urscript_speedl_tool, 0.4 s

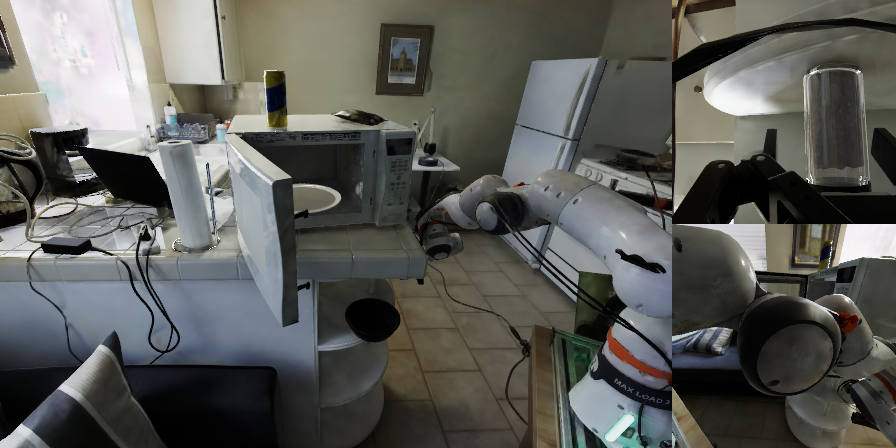R 179 713 1139, -87 46 18, -20 -1 -98, 70. Camera 767, 1 42 91, 100 -2 0

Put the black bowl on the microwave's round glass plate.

speedl(in_tool([0.001, -0.001, 0.001, 0.00, 0.00, 0.00]), a=5)
rq_move(50)
